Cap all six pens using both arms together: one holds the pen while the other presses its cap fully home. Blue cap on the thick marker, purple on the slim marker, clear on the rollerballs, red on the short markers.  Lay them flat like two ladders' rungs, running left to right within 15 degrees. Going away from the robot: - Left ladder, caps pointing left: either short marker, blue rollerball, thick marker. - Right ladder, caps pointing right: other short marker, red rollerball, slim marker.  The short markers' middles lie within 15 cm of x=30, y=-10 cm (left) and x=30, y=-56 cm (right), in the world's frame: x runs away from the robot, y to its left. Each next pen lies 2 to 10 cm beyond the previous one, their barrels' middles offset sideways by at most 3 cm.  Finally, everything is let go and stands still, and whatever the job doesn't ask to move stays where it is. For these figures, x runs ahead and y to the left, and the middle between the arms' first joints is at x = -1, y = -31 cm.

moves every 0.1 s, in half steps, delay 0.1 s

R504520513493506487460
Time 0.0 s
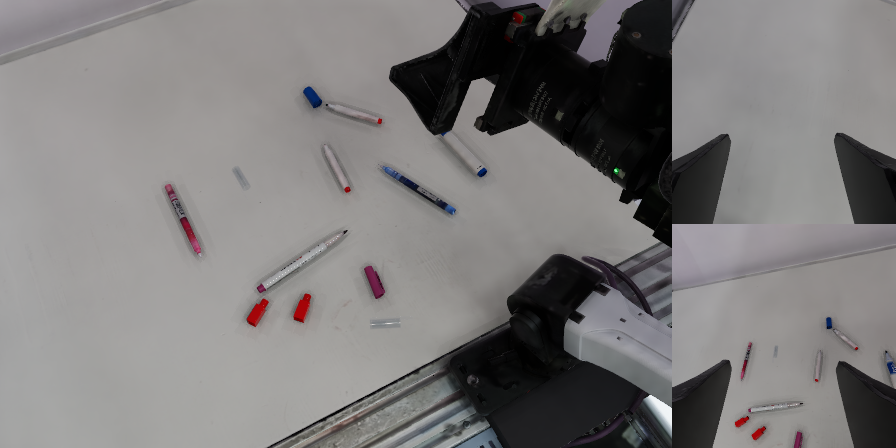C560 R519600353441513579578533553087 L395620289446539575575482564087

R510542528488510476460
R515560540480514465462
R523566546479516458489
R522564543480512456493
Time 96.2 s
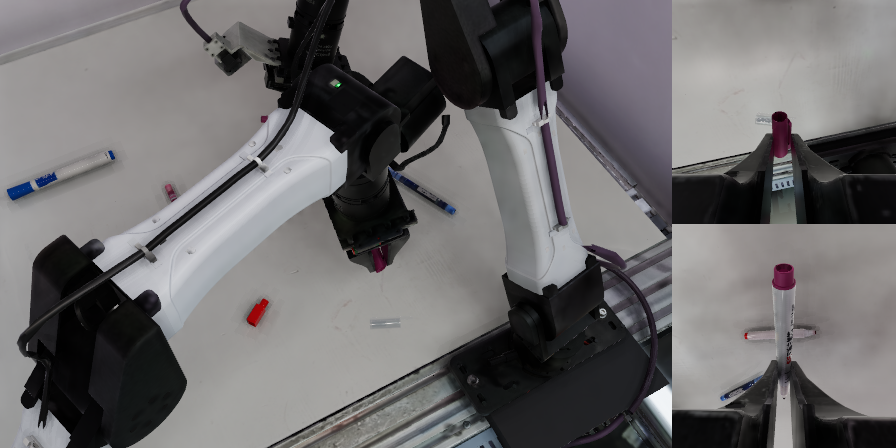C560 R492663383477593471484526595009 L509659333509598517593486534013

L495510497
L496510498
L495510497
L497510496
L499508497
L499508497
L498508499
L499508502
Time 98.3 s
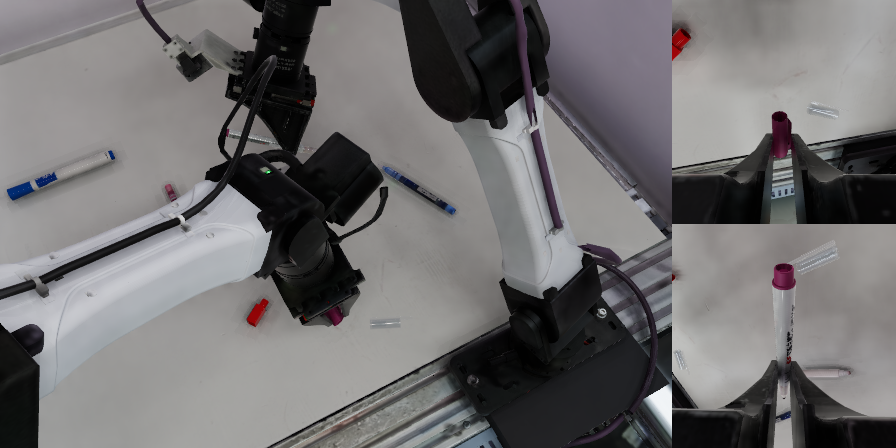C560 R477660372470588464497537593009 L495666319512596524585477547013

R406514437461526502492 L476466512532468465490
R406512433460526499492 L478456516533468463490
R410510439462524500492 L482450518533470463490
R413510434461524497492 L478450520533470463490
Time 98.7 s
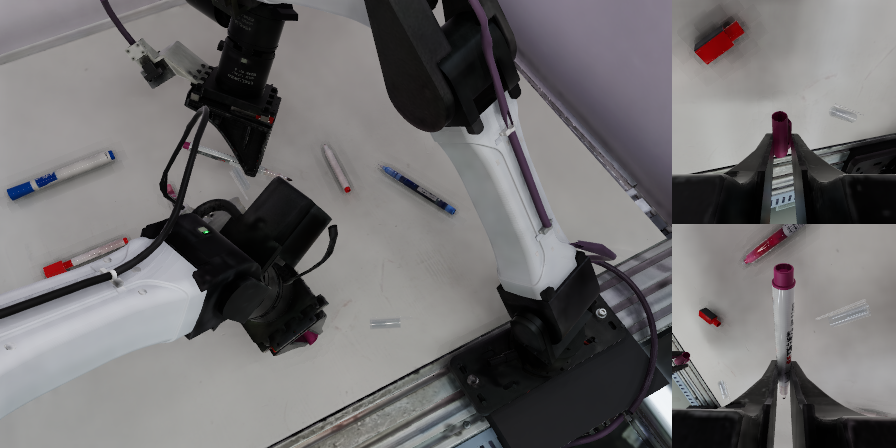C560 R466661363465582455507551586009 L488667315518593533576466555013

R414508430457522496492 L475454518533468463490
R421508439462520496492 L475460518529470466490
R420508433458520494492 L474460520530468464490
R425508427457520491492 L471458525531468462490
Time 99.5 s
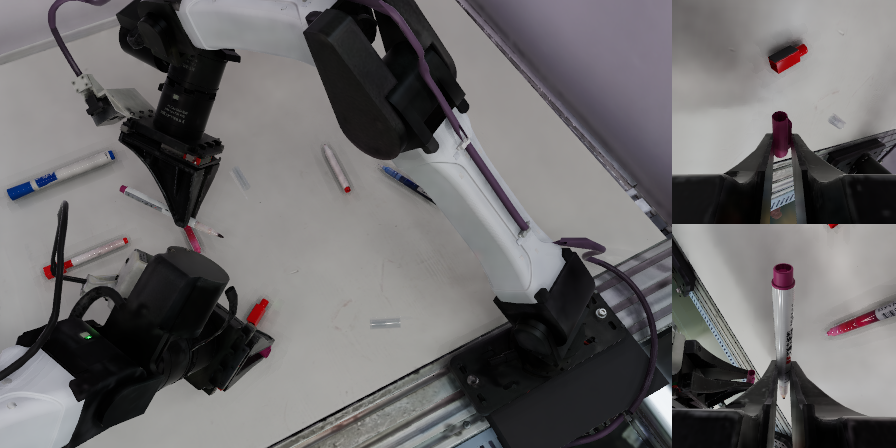C560 R449660345463569438526572564009 L475667312525581552551443564013

R458508446470510493492 L481462535522478475490
R468510454478504495492 L486462540519480481490
R478512459485500499492 L488460541517484484490
R485516463489496499492 L489462542515486488490
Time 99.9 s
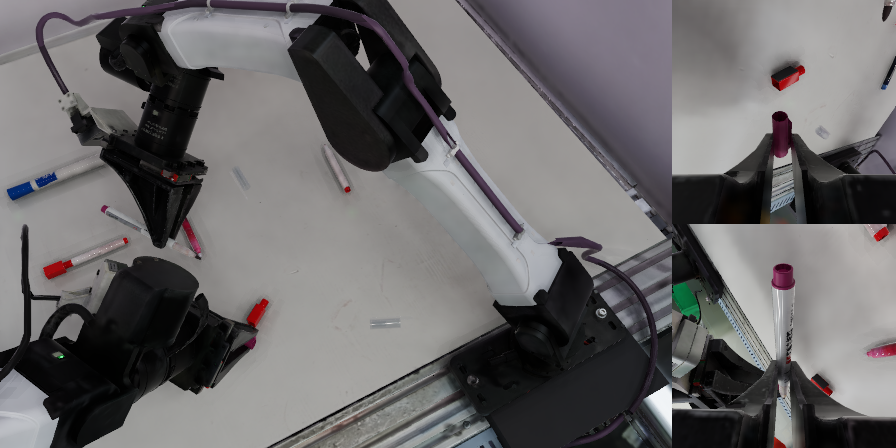C560 R445659339463565433531576557009 L471667314524578558542438567013

R489518465491494500492 L489464539515488490490
R493516467491494500492 L492466537515490490490
R494514468491494500492 L493468535514490491490
R496514469491494500492 L493468535514490491490
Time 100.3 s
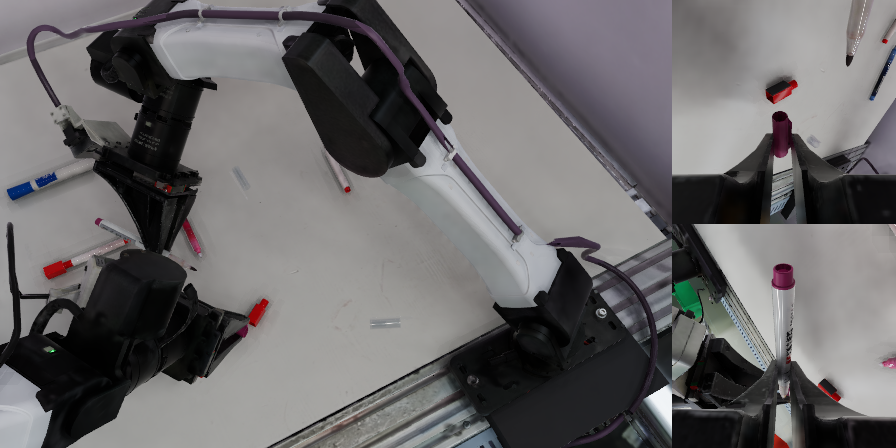C560 R444660335465564432530577557009 L469666317523577559538437567013

R495510470493494501492 L493470535511490492490
R494508477492494503492 L497470532511492492490
R494506481494496503492 L500470530511494492490
R494506486494498503492 L505470525513496493490
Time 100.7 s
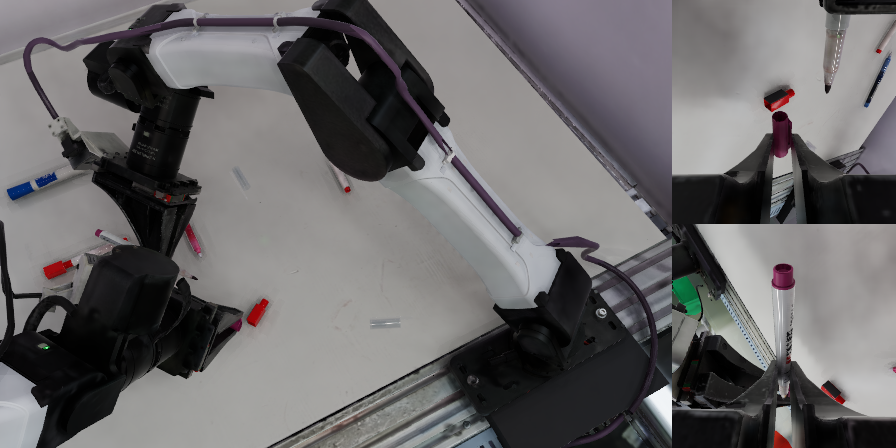C560 R445660333466564431530577557009 L467666318521577560537437568013

R495506488494498503492 L505470525513496493490
R493504487494498503492 L505470525511496492490
R492500489494498503492 L505470525511496492490
R492502489495498504492 L506472523511496492490
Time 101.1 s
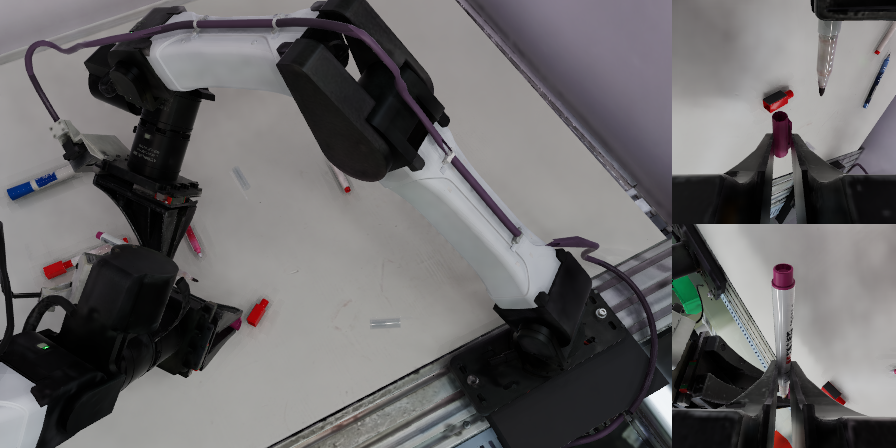C560 R445661333466563430529578556009 L467665319521576561536436568013

R495504493 L508474520510498494490
R496504495 L508478515507500495490
R501506498 L506482510506500497490
R502508501 L503488506
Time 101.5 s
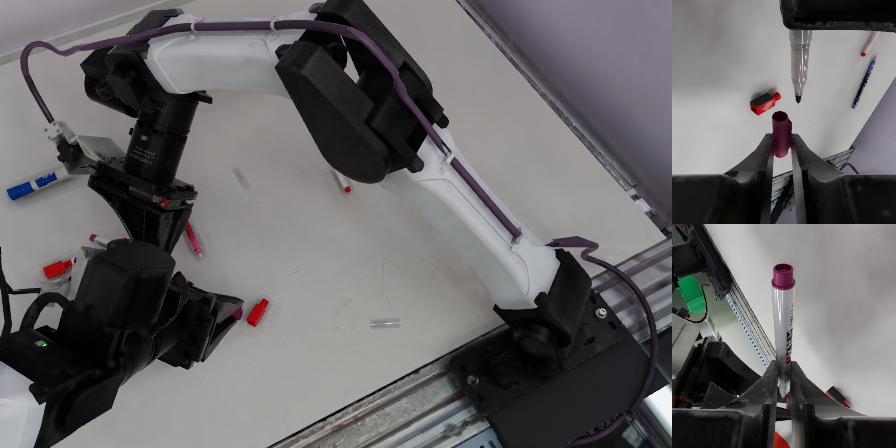C560 R444660331465561429527579555009 L468663321522574564534433566013

R502508501 L500494500
R502508501
R502508501
R502508501
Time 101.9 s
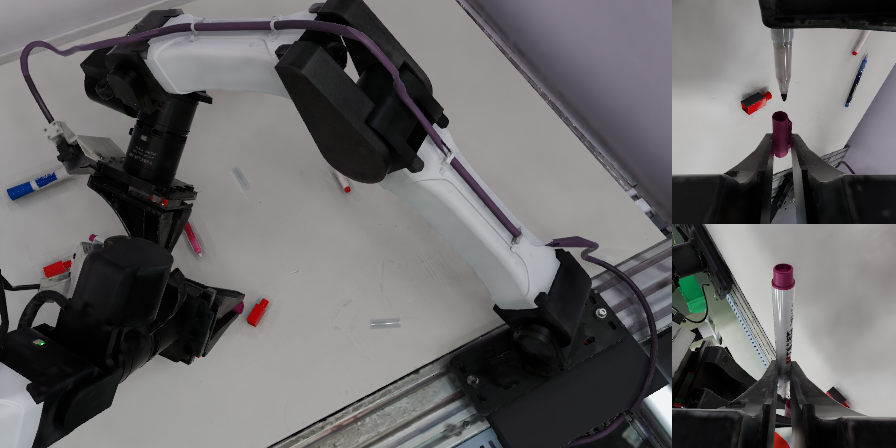C560 R444660331465561429527579555009 L468662322523572565533431565013

R502508501 L499504497
R502506501 L499506497
R502506501 L499506497
R502504501 L499506497
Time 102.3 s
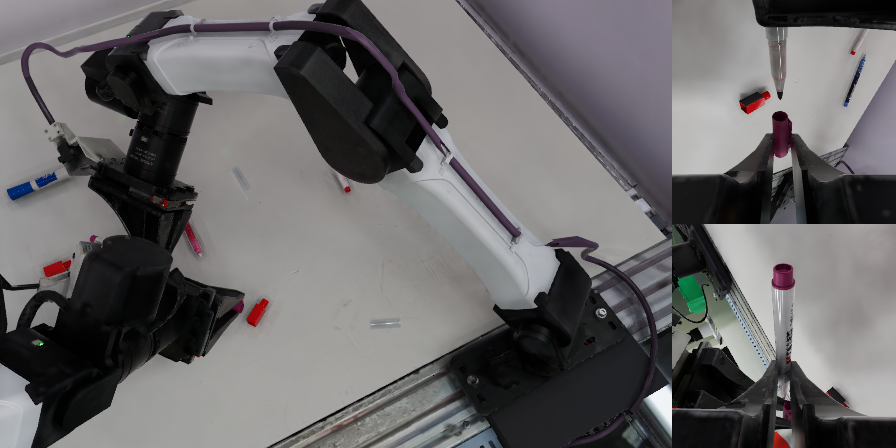C560 R444661331466561429528579555009 L468662322523572565533431565013

L499506497
L499506497
L499504497
L499506497
L499504497
L499504497
L495502497
L488500498497496501490
L488500498
L490500497
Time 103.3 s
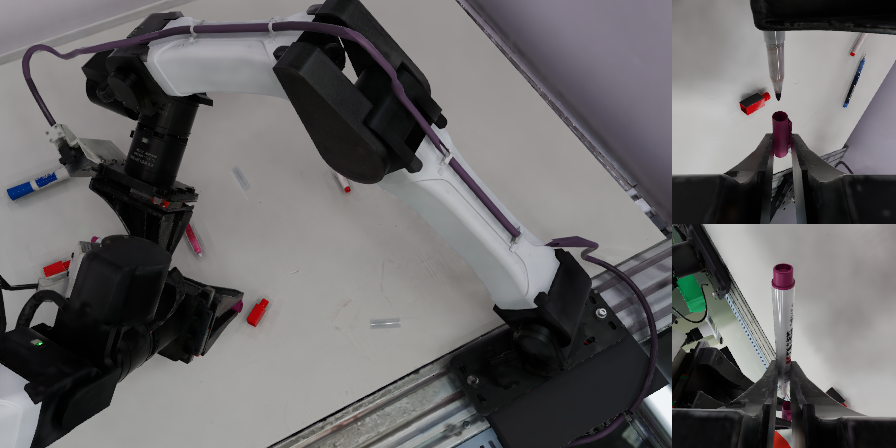C560 R444661331466561429528579555009 L467662322522573565532432565013

L496500495
L496498495
L496498495
L496498495
L497498496
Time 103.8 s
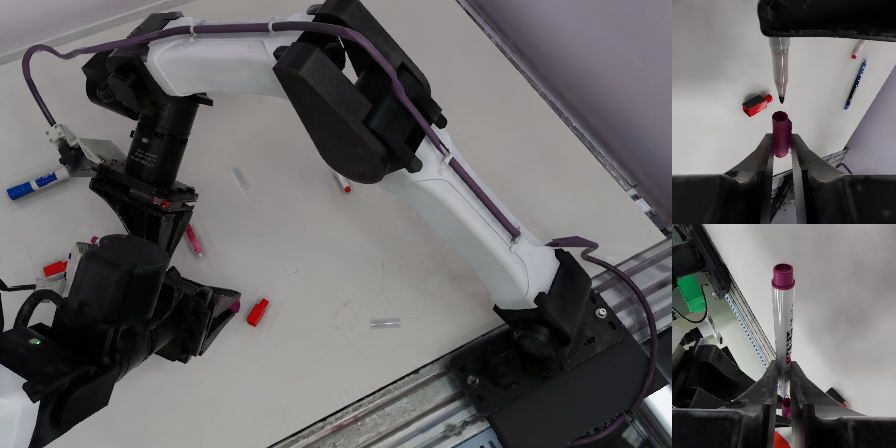C560 R444661331466561429528579555009 L467662322522573565532432566013

hold
hold
hold
hold
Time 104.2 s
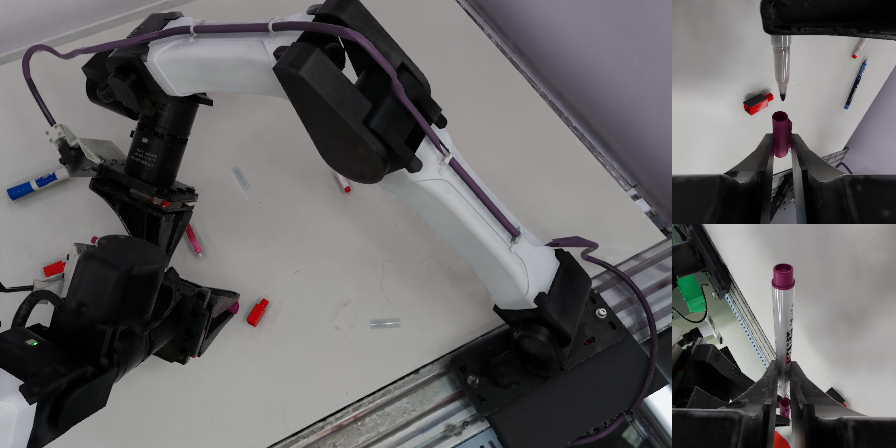C560 R444661331466561429528579555009 L467662321522573564532432566013

hold
L499500502
L499498502
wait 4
L495498504
L490498506500498500490
L486498509500496500490
L486498509500496500490
L488498510500496500490
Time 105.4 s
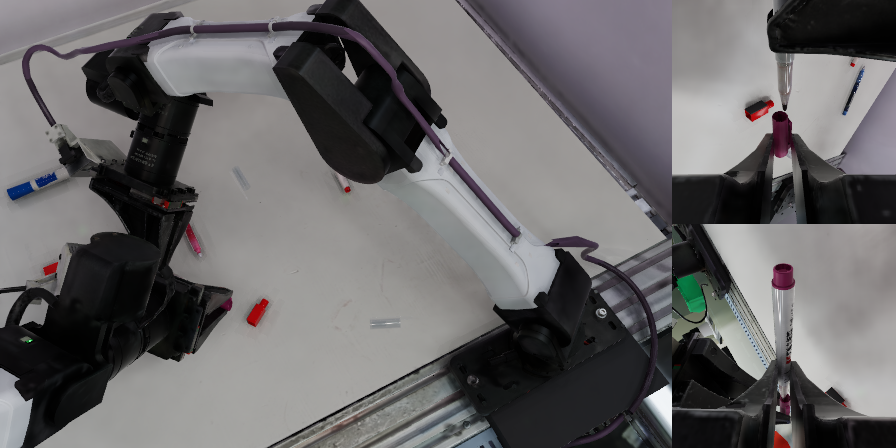C560 R444661331466561429528579555009 L464662323520574565530433567013

L485498510502496501490
L485498510503496499490
L485498512503494499490
R505498498 L488498510
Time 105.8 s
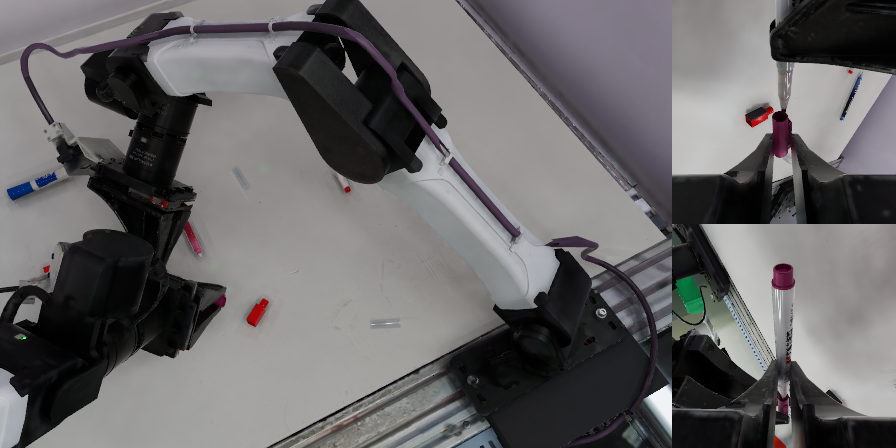C560 R443661332465561429526579555009 L463661324519573566528432568013

R506498497 L490500506
R506498497 L491500504
R505500498 L494502503
hold
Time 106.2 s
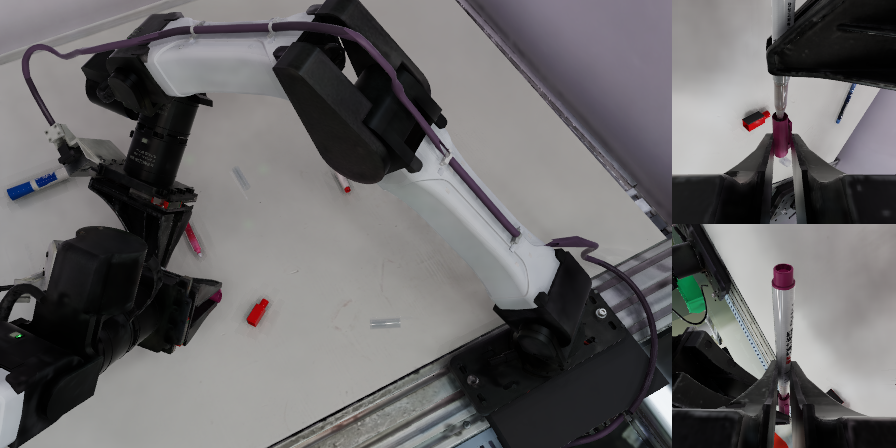C560 R444661331465561429527579555009 L462661325518573566527432568013

hold
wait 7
L477502509499504502490
R502500501500500500492 L459504517499510502490
R515498492495500493492 L442504524502502505490
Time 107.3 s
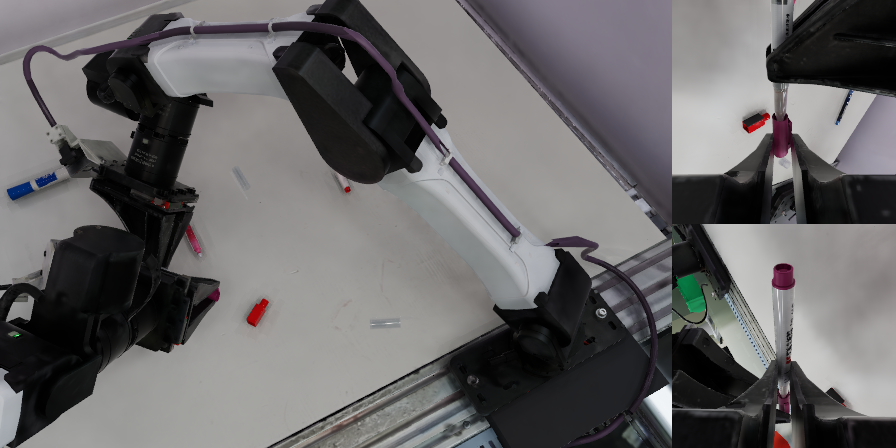C560 R444661331466561429528579555009 L459661326517573566528432568013

R531494484492500485492 L442506524502496510490
R549492471487500473492 L441506523505486516490
R571488460481498463492 L418506532506474523490
R583484453477496454492 L397504537509466530490
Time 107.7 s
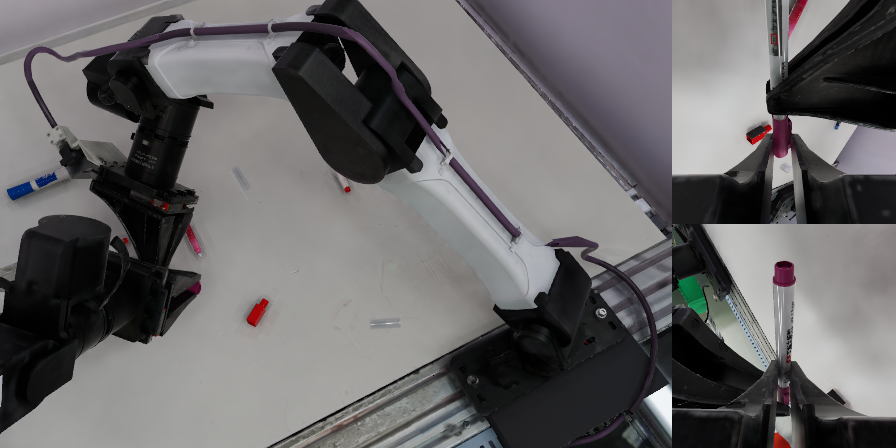C560 R444662331465561429529579554009 L456661327519573566528432568013

R595480448471496447492 L378504543510458537490
R592480449473496448492 L378504543510458537490
R592480449473496448492 L379504541510458537490
R575484460479496458492 L405506534508466529490
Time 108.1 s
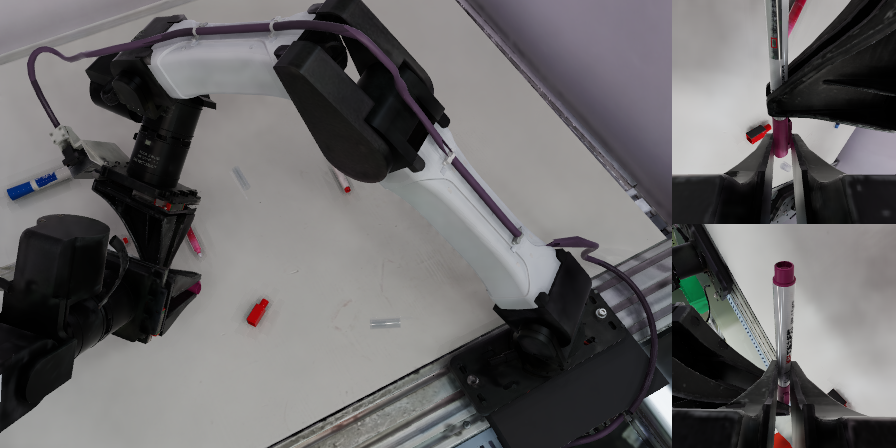C560 R444662331465560428528580553009 L456661327519573566528432567013

R557490473485498468492 L429506528507476522490
R557490473485498468492 L431506529507476522490
R544492480491498475492 L448506522505482516490
R534494486492498480492 L462504516502488513490
R525494491496498487492 L473504513502492510490
R519496494497498489492 L481504510501496507490
R514496494497498492492 L485504508502498505490
R511496497499498493492 L491504504
R507498499500498496492 L496504503500500504490
R502498501 L502504501501502503490
R498498504502498496492 L505504498
R495498506503498499492 L512504495499504502490
R493500505 L513506493
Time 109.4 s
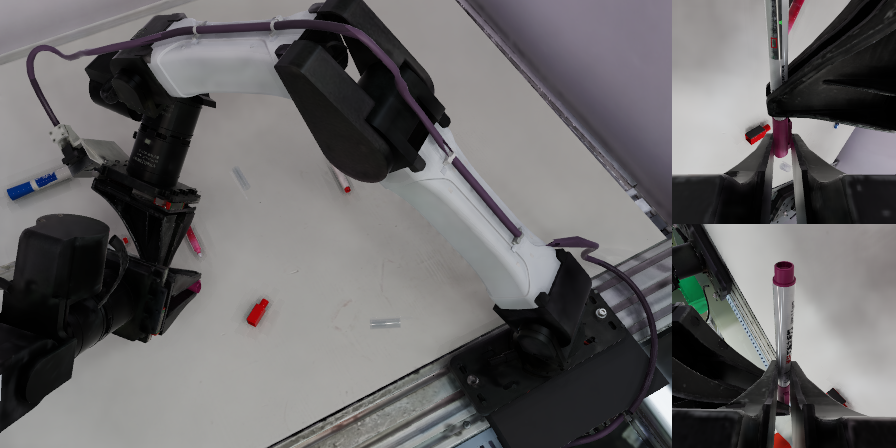C560 R444661331465561429528579554009 L456661328519572567528431566013

R494502503 L514508491497506501490
R492502503 L509508491
R493504501 L510508489
R493504501 L510510489495504502490
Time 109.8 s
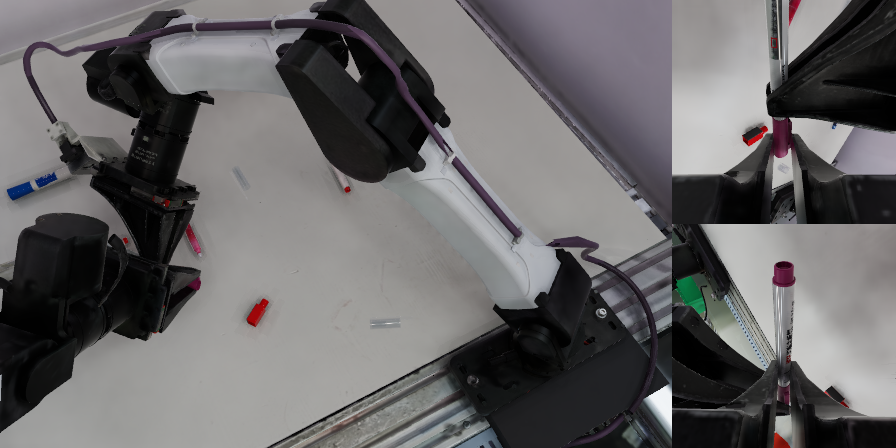C560 R444661332465562430528578555009 L456660328519571567528430566013

R493504501 L511510488495504502490
R493504501 L510510489495504502490
R493504501 L507510490496504500490
R494504499 L508508489496504500490
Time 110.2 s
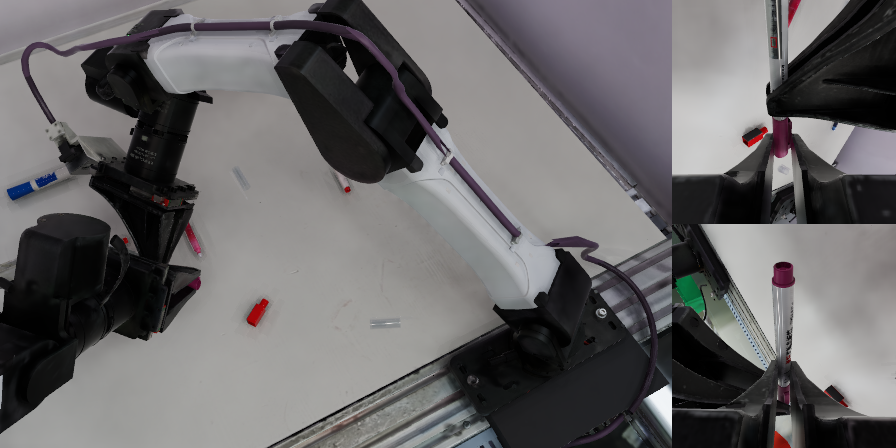C560 R444661332466562429528578555009 L456661328518572567528431566013

R494504499 L508508489496506500490
R493502501 L509506491496506500490
R495500502 L508506493496506498490
R495498502 L508504493
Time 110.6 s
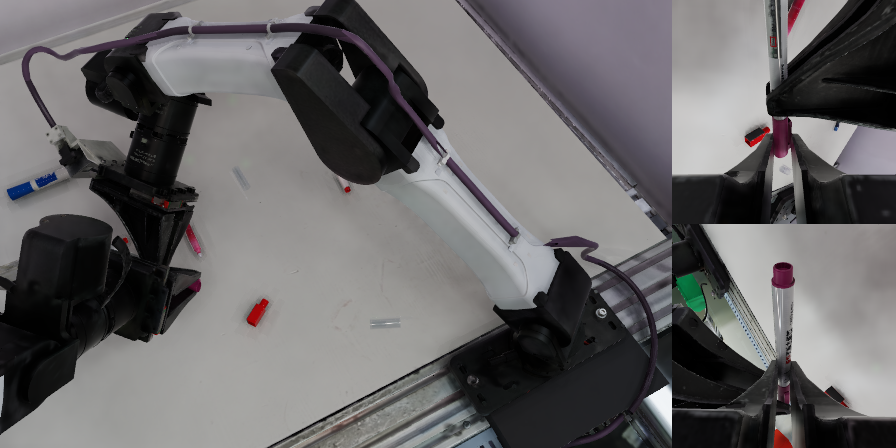C560 R444662331467562428529579554009 L456661328518572567529431567013

R495496502 L507502495
R495494502 L507500495
R495494502 L507500495
R495494502 L506500497
R495494502 L506500497
R495496502 L506500497
R496496500 L506500497
R496496500 L506500497
R496496500 L505500496
R495496502 L505500496
R495496502 L506500497498502499522
R495496502 L505500496498502499522
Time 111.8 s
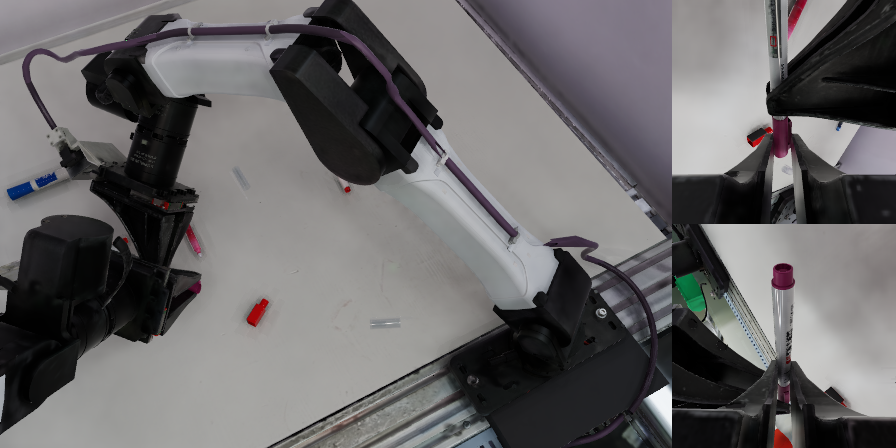C560 R444662331467562428529579554009 L456662327518573566530432567014

R495496502 L505500496498502499520
R504498497 L490496511504492502500
R513500493 L479492523507486504500
R513500493 L478492525509486505500
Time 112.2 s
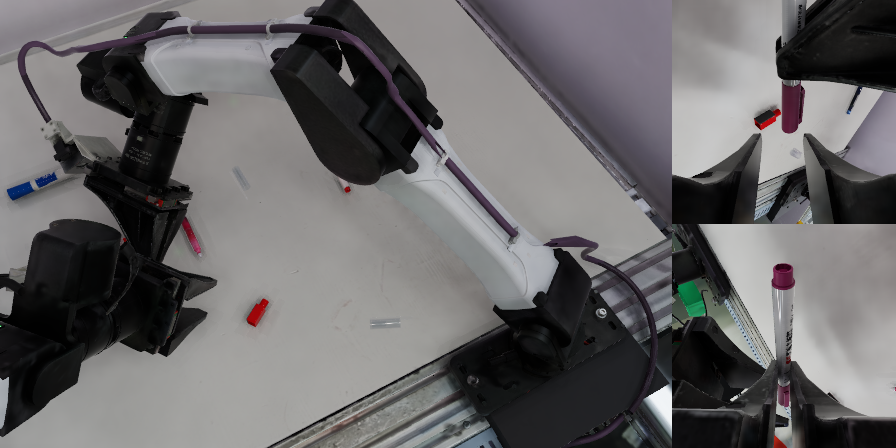C560 R442662332464562430528579555009 L459663324525575561533434568034

R513500493 L479492523509486505500
R513500493 L481476506508488502500
R512500495 L480460487506492501500
R511500497 L493446501504498505500
